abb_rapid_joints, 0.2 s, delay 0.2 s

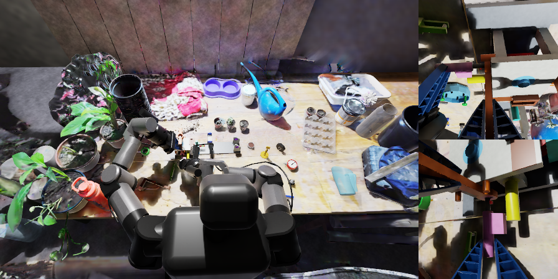R joints -64 -21 65 -98 -27 66 8, 413 153 41, 50 46 -73, 1 -85 -52, 13. L joints -67 52 -41 -62 101 83 -17, 480 159 101, 0 -51 -86, 100 -2 1, 8. Camera -89 27 1154, 51 -2 -86, -3 -100 1
T_ROB_R: MoveAbsJ [-64.3,-21.1,65.0,-98.3,-26.7,66.1,8.4], vmax, fine, tool0;
T_ROB_R: g_MoveTo 13.3;
T_ROB_L: MoveAbsJ [-66.5,51.7,-41.4,-62.1,101.0,83.5,-17.5], vmax, fine, tool0;
T_ROB_L: g_MoveTo 7.9;

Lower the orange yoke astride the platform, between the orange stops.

T_ROB_R: MoveAbsJ [-65.9,-21.5,65.6,-96.4,-28.4,64.4,8.4], vmax, fine, tool0;
T_ROB_R: g_MoveTo 0.0;
T_ROB_L: g_MoveTo 0.0;
